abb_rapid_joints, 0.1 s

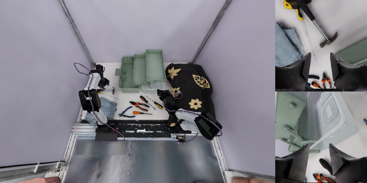R joints 38 67 12 41 33 65, 302 -152 136, 98 7 -19, -13 -54 -83, 48. L joints 7 101 84 -58 -9 -51, 360 348 124, 22 18 -96, 85 -52 9, 44. Camera -177 29 982, 49 2 -87, 1 -100 -2
T_ROB_R: MoveAbsJ [37.6,67.2,12.4,41.1,33.2,65.4], vmax, fine, tool0;
T_ROB_R: g_MoveTo 48.1;
T_ROB_L: MoveAbsJ [7.1,100.9,83.5,-58.3,-9.4,-50.8], vmax, fine, tool0;
T_ROB_L: g_MoveTo 44.1;

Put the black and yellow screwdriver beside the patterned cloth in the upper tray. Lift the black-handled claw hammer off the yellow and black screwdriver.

T_ROB_R: MoveAbsJ [36.3,65.4,18.8,20.0,19.2,44.2], vmax, fine, tool0;
T_ROB_R: g_MoveTo 52.1;
T_ROB_L: MoveAbsJ [2.4,108.4,86.3,-63.0,-23.4,-75.8], vmax, fine, tool0;
T_ROB_L: g_MoveTo 43.6;
